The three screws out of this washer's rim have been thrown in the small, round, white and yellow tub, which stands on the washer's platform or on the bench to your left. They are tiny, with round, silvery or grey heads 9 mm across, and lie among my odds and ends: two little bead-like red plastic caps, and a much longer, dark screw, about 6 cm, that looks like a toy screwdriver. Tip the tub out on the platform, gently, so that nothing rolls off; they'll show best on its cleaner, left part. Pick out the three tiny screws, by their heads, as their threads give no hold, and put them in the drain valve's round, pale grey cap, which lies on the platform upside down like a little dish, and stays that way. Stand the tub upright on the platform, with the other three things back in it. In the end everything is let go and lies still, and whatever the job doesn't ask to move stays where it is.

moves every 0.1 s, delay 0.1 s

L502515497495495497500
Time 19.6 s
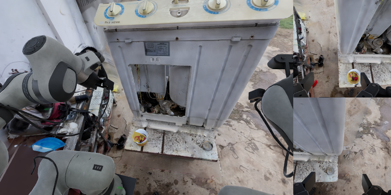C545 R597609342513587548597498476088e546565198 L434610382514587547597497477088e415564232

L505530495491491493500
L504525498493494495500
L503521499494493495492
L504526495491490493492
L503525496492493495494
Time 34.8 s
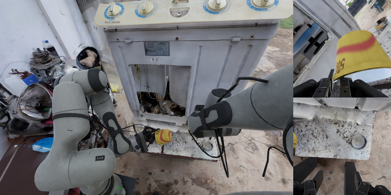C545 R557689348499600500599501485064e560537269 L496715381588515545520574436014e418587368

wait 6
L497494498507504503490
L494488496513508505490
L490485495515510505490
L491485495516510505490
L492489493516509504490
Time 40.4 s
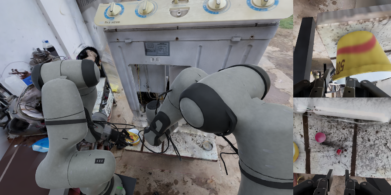C545 R490719365499600500599501484027e536562312 L448726364576564490522489597032e419568356

R495503503
R495503502
R498502501
hold
hold
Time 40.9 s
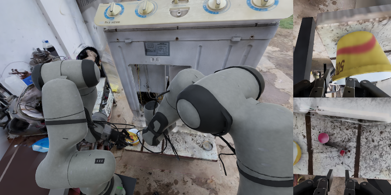C545 R488720366499600500599501484027e535563313 L448726365576564490522489597032e419568356

hold
hold
hold
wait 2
R500503501500508500500
R501505502500516500500
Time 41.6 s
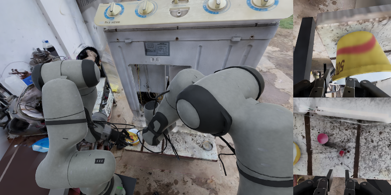C545 R488720366500600500598500482027e534563313 L447726365576564490522489597032e419568356

R501507503500519500500
R501507503500519500500
R501507503500518500500
R501506503501518501500
R501506503501519501495
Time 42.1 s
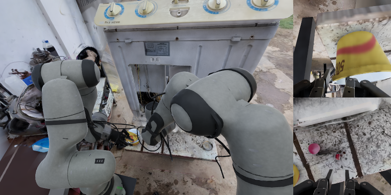C545 R489723368500600500586500450027e531565313 L447726365576564490522489597032e419568356

R502506503500518500495
R501507502500518500500
R500507503500519500500
R501507503500519500500
R501506504500518500500
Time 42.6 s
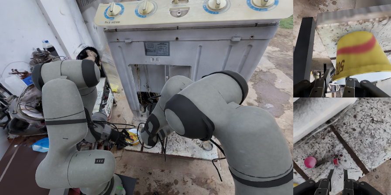C545 R490727369500600500563500422022e527568313 L447726365576564490522489597032e419568356

R502506503501518500500
R502506502501519500500
R501506502501518500500 L491489501
R501506503500516501500 L482477502
R501504503500511501500 L482476501
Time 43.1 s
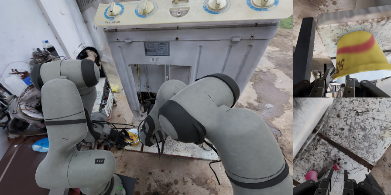C545 R491730370500600500533500406022e523570312 L445724365576564490523488597032e419566355

R501504502500510500500 L480481498500499503500
R500504502500512500500 L476486497500499506500
R500505501500512500500 L471481499501499507500
R501505502500512500500 L470481497502499509500
R502503503500513500500 L468487494502499511500
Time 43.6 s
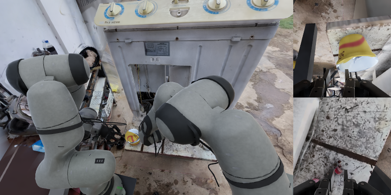C545 R492732371500600500515500401022e521572313 L434714366572569492522488597032e417556345

R501503502501511500500 L471490495502499511500
R501503500500507500500 L482493497501500507500
R500503501500506500500 L485495497500500506500
R501502502500506500500 L485496497500499506500
R501502501500506500500 L484494498501499506500
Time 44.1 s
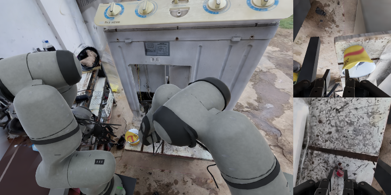C545 R492734372500600500496500400022e519574313 L420709365560580495522489597032e417548334

R500502499500505500500 L488495497501499505500
R500501500500504500500 L490498498501500504500
R500501501500503500500 L492498499501500503500
R501501501500503500500 L492498498500500503500
L493497498
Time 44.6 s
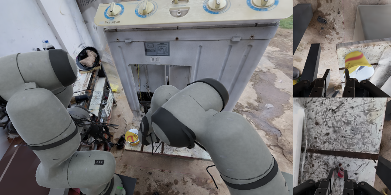C545 R493734372500600500488500401022e518574312 L414706364554584498522488597032e417545329

R500501500500502500500 L494498499500499503500
R500501500500503500500 L493498499501499503500
L496499498
hold
hold
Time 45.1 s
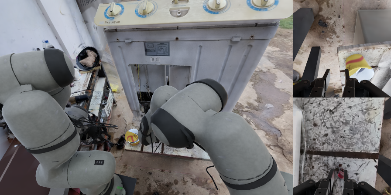C545 R493735372501600500485500401022e518575312 L411705364551586499522488597032e417544326

hold
R507503498
R513506497
R512506498
R503507500
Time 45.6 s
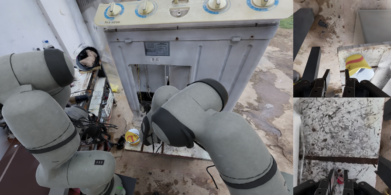C545 R495736372501600500485500401022e518575313 L411705364551586499522488597032e417544326

R497508500
R498510500
R500509500
R499506500
R499505501
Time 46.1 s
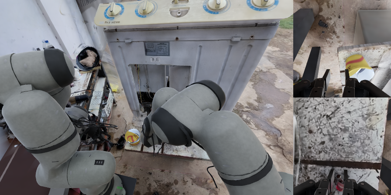C545 R497740371501600500485500401022e518578315 L411705364551586499522488597032e417544326

R499504501
R499503500
R499502500
R499502500
R500503501
R499502501
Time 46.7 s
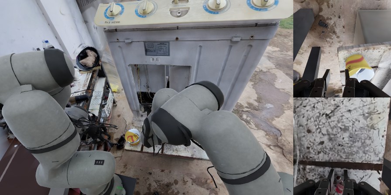C545 R496742371501600500485500401022e518579316 L411705364551586499522488597032e417544326

R499502500
R499503500
R499503500500500501478
R499503500500500501478
R500503499500500501481
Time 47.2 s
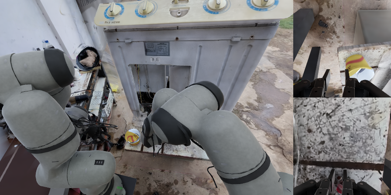C545 R496742372500600500485500401014e518579316 L411705364551586499522488597032e417544326

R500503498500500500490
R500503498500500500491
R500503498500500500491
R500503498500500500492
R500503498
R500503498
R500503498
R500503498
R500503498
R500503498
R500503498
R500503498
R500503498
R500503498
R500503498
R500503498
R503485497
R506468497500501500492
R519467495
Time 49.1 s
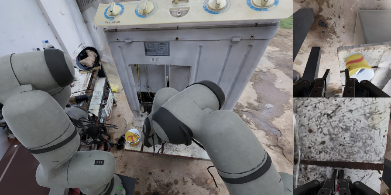C545 R497739372500600501485501401008e519578316 L411705364551586499522488597032e417544326

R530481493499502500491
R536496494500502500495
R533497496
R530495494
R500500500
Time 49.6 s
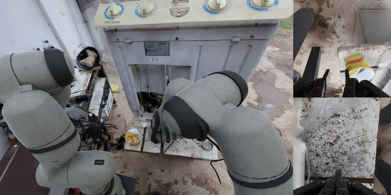C545 R512731369500600500483500402000e527568313 L411705364551586499522488597032e417544326

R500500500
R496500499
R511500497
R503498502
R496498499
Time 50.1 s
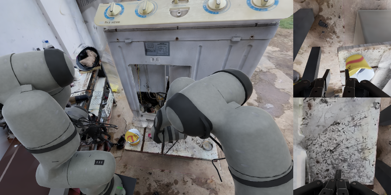C545 R514731369500600500483500402000e529568314 L411705364551586499522488597032e417544326

hold
R503500500
R501500502
R500500500
hold
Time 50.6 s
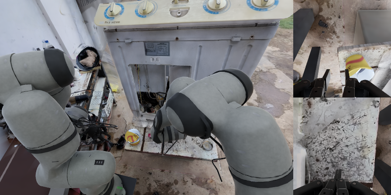C545 R514731369500600500483500402000e529567314 L411705364551586499522488597032e417544326

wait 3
R488502502500500499514
R476503504500499499505
R467505506500499499511
R473506506
R481505506499500500506
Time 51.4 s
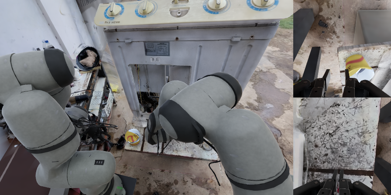C545 R505731370500600501484501401007e524569312 L411705364551586499522488597032e417544326

R490503503
R490502503500500500507
R489502502500500500507
R487503503500500500505
R490503502
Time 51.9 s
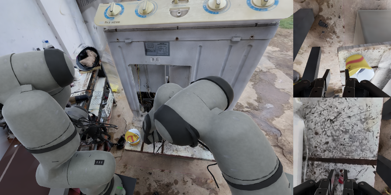C545 R497733372500600500484500401021e520572312 L411705364551586499522488597032e417544326

R494502502
R494501502
R493501502
R493502502
R495502502
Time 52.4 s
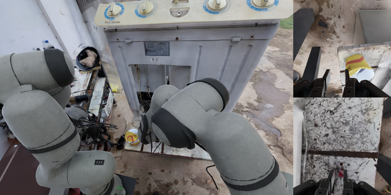C545 R492733373499600500484500401021e518574312 L411705364551586499522488597032e417544326

R498502501
hold
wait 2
R510504498
R517506495
R519507495
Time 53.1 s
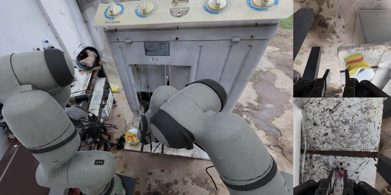C545 R492734372500600500484500401021e518575312 L411705364551586499522488597032e417544326

R510504497
R501505498
R498508499
R499510500
R500509501
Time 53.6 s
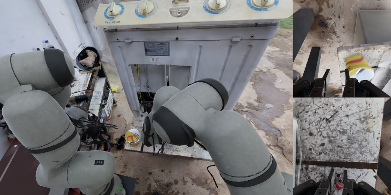C545 R498738371500600500484500401021e519576314 L411705364551586499522488597032e417544326

R499505501
R499504501
R499504501
R499504500
R499503500
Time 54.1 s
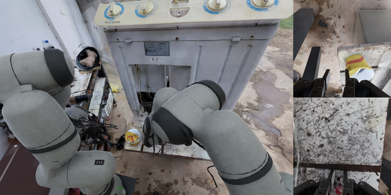C545 R498741371500600500484500401021e519578315 L411705364551586499522488597032e417544326

R499503500
R500503501
R499502501
R499502501
R499502500
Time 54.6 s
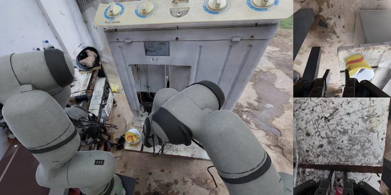C545 R498742371500600500484500401020e519579316 L411705364551586499522488597032e417544326

hold
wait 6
R498500500
R496498500
R497500500
R499502500
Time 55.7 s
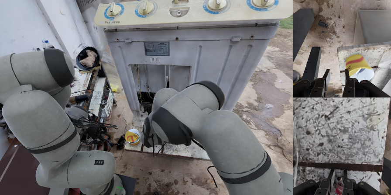C545 R497742371500600500484500401020e518579316 L411705364551586499522488597032e417544326

R500502500500500500479
R500502500500500500479
R500502500500500500483
R501502499500500499491
R501502499500500499492
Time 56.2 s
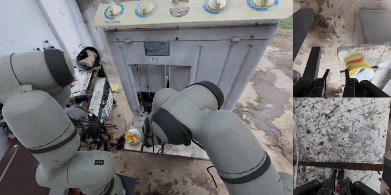C545 R497742371500600500484500401008e518579316 L411705364551586499522488597032e417544326

R501502499500500500491
R501502499
R501502499
R501502499
R501502499
